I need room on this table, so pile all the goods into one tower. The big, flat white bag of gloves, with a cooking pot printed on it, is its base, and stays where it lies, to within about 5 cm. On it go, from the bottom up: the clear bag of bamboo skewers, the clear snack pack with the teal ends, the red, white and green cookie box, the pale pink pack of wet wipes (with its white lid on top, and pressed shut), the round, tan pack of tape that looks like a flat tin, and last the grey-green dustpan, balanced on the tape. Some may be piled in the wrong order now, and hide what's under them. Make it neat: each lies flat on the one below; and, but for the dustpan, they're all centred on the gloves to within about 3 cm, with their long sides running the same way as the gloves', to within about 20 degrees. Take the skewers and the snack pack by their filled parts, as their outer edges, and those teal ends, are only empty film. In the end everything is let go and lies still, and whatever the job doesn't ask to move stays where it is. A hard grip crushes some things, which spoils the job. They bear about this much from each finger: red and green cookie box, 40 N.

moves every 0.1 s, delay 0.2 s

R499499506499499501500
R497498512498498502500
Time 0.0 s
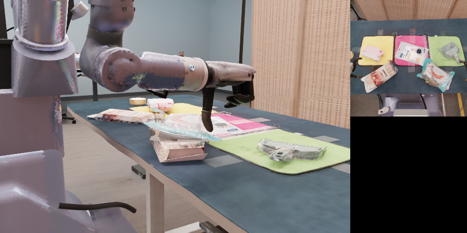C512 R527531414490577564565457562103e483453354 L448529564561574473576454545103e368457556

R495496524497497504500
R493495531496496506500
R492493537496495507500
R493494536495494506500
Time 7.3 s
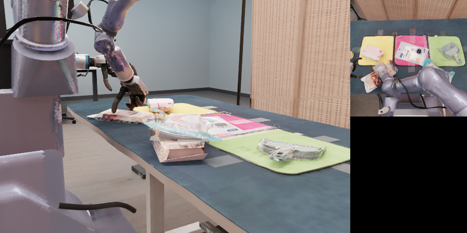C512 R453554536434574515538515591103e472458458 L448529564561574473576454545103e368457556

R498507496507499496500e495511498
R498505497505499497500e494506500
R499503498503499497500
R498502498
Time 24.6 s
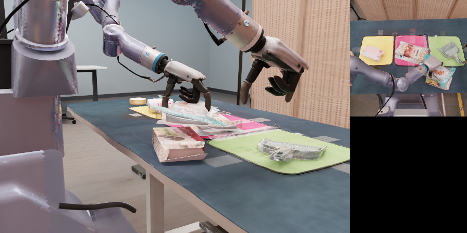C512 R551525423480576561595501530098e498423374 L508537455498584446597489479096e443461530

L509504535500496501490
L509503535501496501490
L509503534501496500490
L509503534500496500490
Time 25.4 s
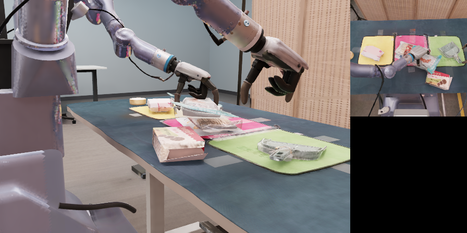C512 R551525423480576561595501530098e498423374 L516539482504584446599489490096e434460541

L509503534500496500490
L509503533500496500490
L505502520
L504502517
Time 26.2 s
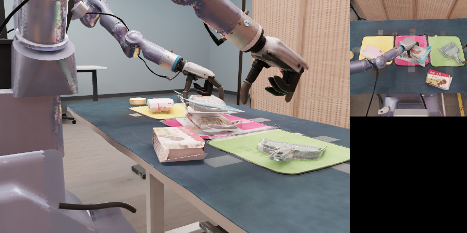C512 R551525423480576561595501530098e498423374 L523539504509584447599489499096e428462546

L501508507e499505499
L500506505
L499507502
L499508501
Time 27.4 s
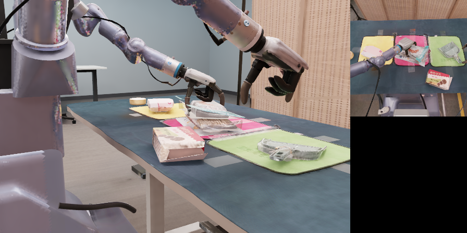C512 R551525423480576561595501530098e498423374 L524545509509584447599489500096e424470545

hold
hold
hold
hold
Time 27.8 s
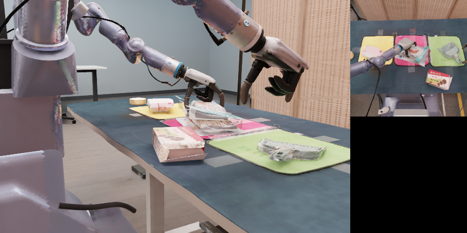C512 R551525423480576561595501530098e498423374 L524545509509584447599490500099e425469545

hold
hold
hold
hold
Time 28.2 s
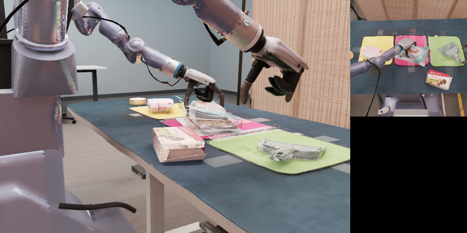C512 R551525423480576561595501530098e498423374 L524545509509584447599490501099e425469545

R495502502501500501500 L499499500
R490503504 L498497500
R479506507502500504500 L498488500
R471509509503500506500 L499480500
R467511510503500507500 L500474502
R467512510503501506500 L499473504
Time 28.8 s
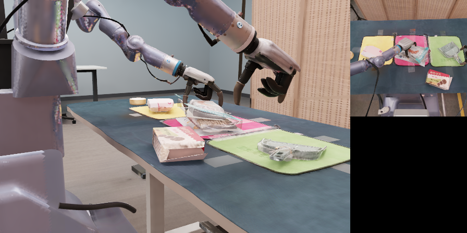C512 R547526425479575562595502530098e498424374 L523544508508584447600490500099e425466546

R467511510503501506500 L493480513503498500500
R467511509503501507500 L487489522506498501500
R467511509503501507500 L483496528506498502500
R467511509503501506500 L482498529507498502500
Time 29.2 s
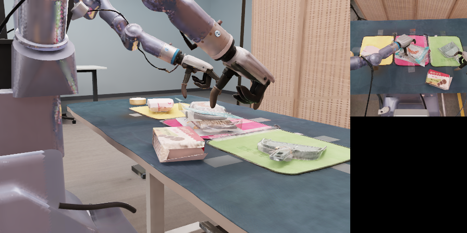C512 R533530430472570566595509530098e499428374 L521534511509586449600490501099e426454550

R466511509503500506500 L481501530507497502500
R466511510503500507500 L481502530507497502500
R467511510503500507500 L481503531507498502500
R467511510503501506500 L480504530507498502500
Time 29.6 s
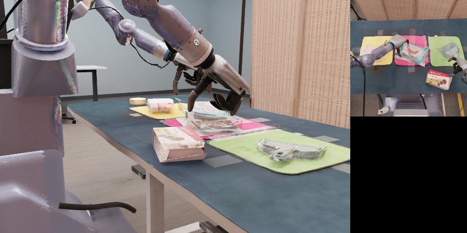C512 R520534434467564569594516530098e500433373 L513533522507591458600493502099e423446553

R467511509502501506500 L480505530507498502500
R467510510503500507500 L480505529507498502500
R480506505502500504500 L481505530507498501500
R492503501 L481506529507498501500
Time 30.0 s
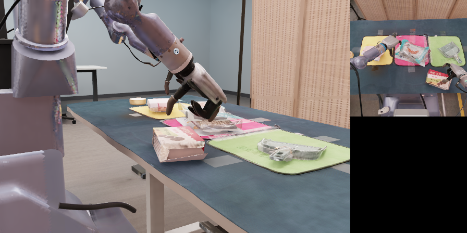C512 R508538438462558572592522531098e501440374 L506535534506594468600495504099e418443556

L480507530507498502500
L480506529507498502500
L480506529507498502500e493494502
L480506529507498502500e494494502
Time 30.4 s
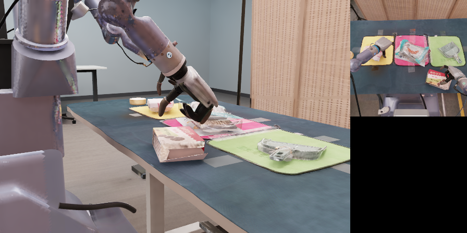C512 R504539439461557572592524531098e500443374 L499537544504597476600497506099e414441557

L482505528507498502500
L484504524506498502500
L487504518505499501500
L490503514504499501500
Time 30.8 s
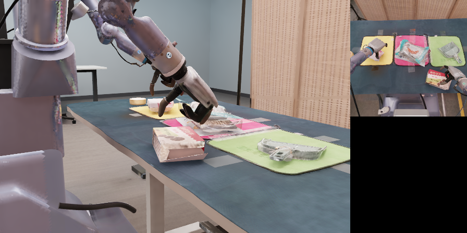C512 R504539439461557572592524531098e500443374 L491540557502599487600499509099e411439558

L491503512503499501500
L492502511502499500500
L493502510502500500500
L495501509502499500500
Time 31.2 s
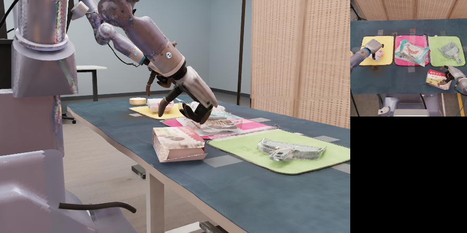C512 R504539439461557572592524531098e500443374 L487541562501600492600500510099e409439559

L496501506
L496501506501499501500
L496501506
L496501507502500501500
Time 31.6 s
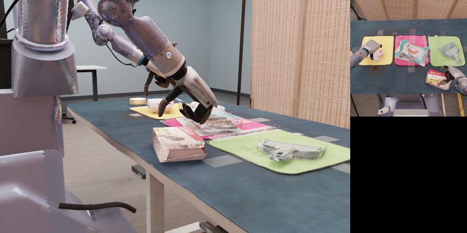C512 R504539439461557572592524531098e500443374 L485541565500600494599500510099e408440559

L496502504
L498501502
hold
hold
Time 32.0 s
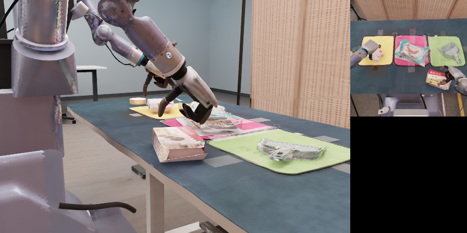C512 R504539439461557572592524531098e500444374 L484542567499600496599501510099e408439559

hold
R501504500
R503509500
R504515499
R503519500
R499517499
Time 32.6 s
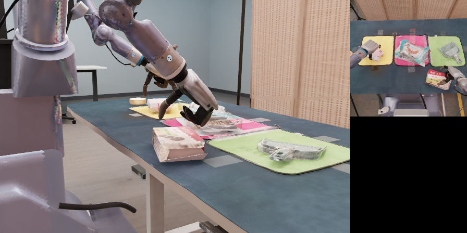C512 R505541439461557572592524531098e500445374 L484542567499600496599501510099e408439559

R496514499
R493508497
R490504495
R489502495
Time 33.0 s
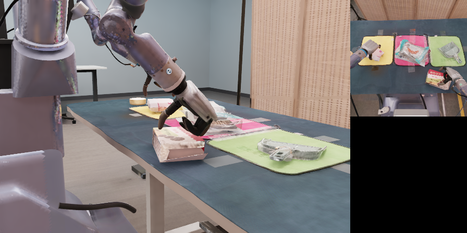C512 R504547439460557572592524531098e500450374 L484542567499600496599501510099e408439559

R489502497500501498500
R493503498502501494500
R495505499503500492500
R498506498503500491500
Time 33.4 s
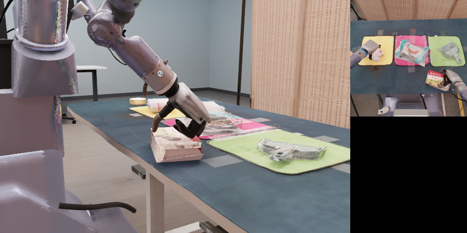C512 R500548437463557573593521531098e497456372 L484542567499600496599501510099e408439559

R499507498503500490500
R499506498503500492500
R499505498502501494500
R500503498
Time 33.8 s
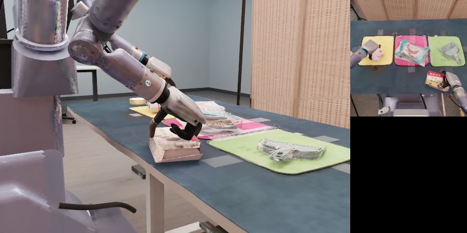C512 R499550437470558576594508532098e492465369 L484542567499600496599501510099e408439559

R501502499
R501501499499500500460
R501501499499500500460
R501501499500500500460
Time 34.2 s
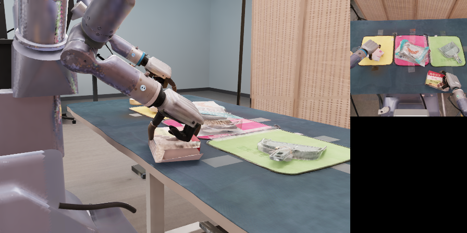C512 R499551437472558577595504531096e489469368 L484542567499600496599501510099e408439559

R501501499500500500460
R501501499499500500460
R500498499
R500496499
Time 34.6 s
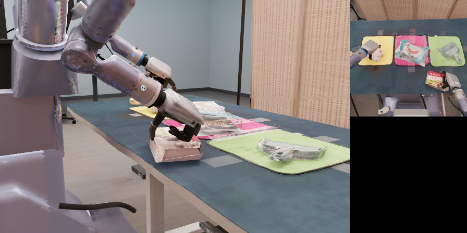C512 R499551437472558577595504531094e489469368 L484542567499600496599501510099e408439559

R500487499
R501478501
R502479502
R502484502
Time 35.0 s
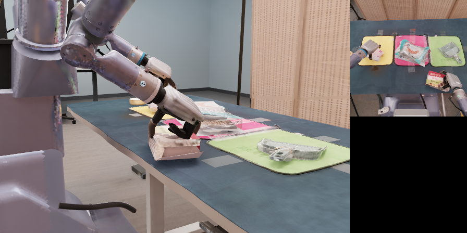C512 R499548436472559576595505531094e490467368 L484542567499600496599501510099e408439559

R501491502
R501495502
R501497502
R501497502
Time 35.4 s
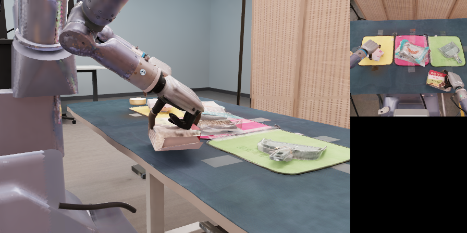C512 R499544436472559576595505531094e491464367 L484542567499600496599501510099e408439559

R501497502
R501497502
R501498502
R501499502
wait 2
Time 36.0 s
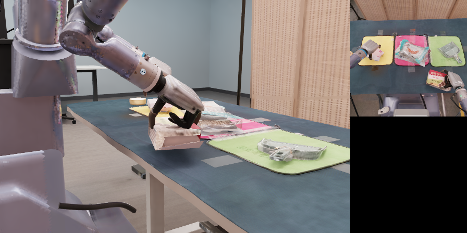C512 R499543436472559576595504531094e491464367 L484542567499600496599501510099e408439559

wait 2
R508497508
R517493516
R521487524
R520485526
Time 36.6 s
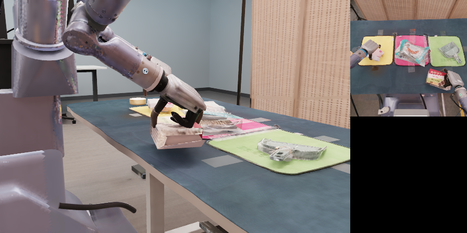C512 R501542439473559576595504531094e493463369 L484542567499600496599501510099e408439559

R517486525
R517486525
R518485526
R515486523
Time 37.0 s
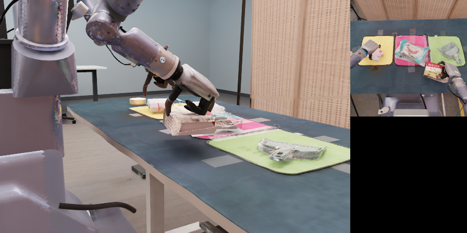C512 R509537448473559576595504531094e499459376 L484542567499600496599501510099e408439559

R511486523
R510486524
R506485526
R501488523
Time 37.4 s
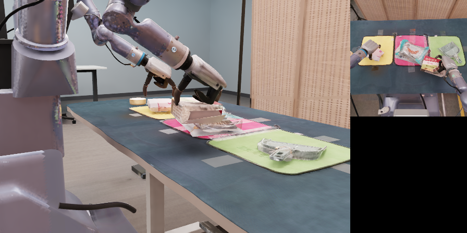C512 R514533456472559576595505531094e503455383 L484542567499600496599501510099e408439559

R498494523
R499496525
R503498527
R504498528
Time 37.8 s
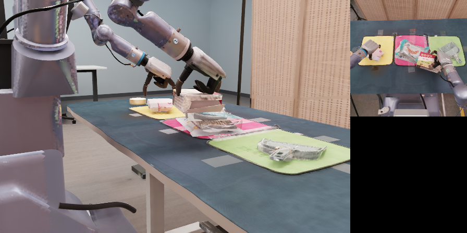C512 R515528466472559576595504531094e505454392 L484542567499600496599501510099e408439559

R506499530
R507499531
R510499532
R512498533
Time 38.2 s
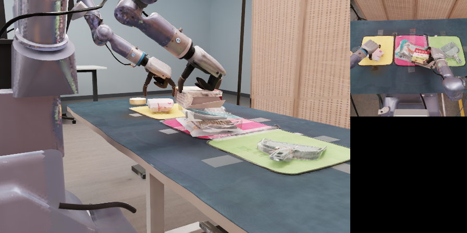C512 R517527479473559576595504531094e506454403 L484542567499600496599501510099e408439559

R513498534
R512498534
R507500521
R506500518
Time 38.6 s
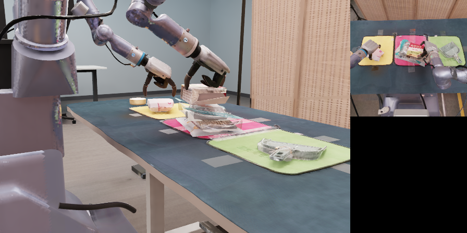C512 R521526490473559576595504531094e506454411 L484542567499600496599501510099e408439559

R508502518
R507499520
R505503515
R504505512
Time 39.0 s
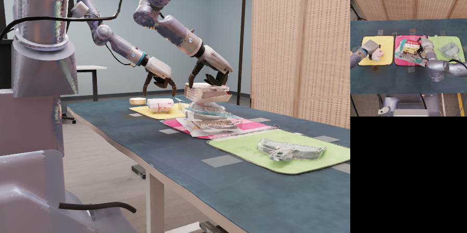C512 R525526499473559576595504531094e505453417 L484542567499600496599501510099e408439559

R503506509
R502504506
R501505503
R501507502
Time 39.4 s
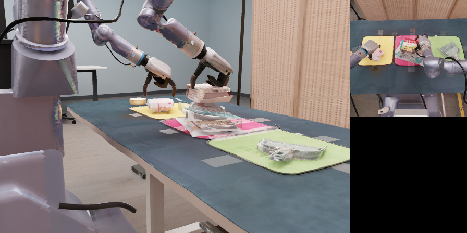C512 R527528504473559576595504531094e504454421 L484542567499600496599501510099e408439559

R500508501
R501509500
R501508500
R501505499
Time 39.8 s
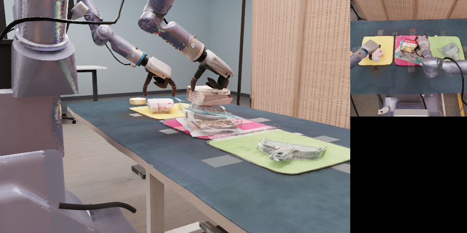C512 R527530505473559576595504531094e504456422 L484542567499600496599501510099e408439559

R500502499
R501501499500499500515
R501501499500499500515
R501501498500500500514
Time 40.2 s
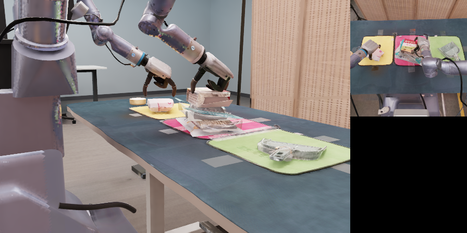C512 R527531505473559576595504531094e503457422 L484542567499600496599501510099e408439559

hold
hold
hold
hold
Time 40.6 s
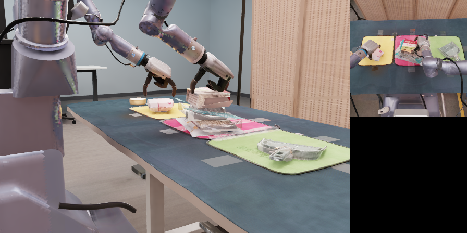C512 R527531505472558576595504532097e503456421 L484542567499600496599501510099e408440559

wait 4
R500499501499500502500 L501505500
R500498501499500504500 L502511500
R501495501498500508500 L502519499
R502493501497500511500 L502523499
R505489503497501511500 L501521498
R506487504498501510500 L500518498
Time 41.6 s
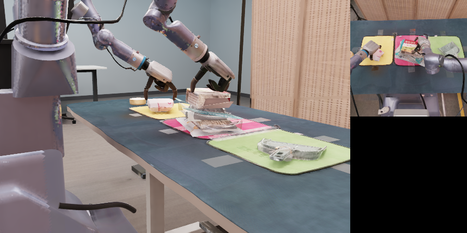C512 R527531504467559574594512532097e504453421 L484547568499600497599501511099e408444559

R505481505501501501500 L500512498
R503477504504500492500 L500507498
R499481502503499489500 L501503499
R499486499502499490500
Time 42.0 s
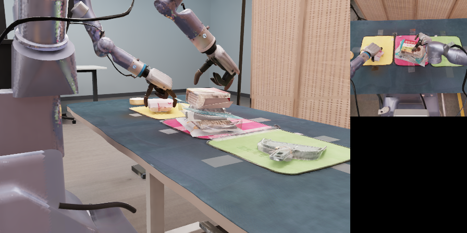C512 R529525505465557574594518530097e505447421 L484553567499600497599501510099e409450559

R499494499501500495500 L500500499500499499460
R498499500 L500500499499499499460
L500501499499500500460
L500501500500500500460
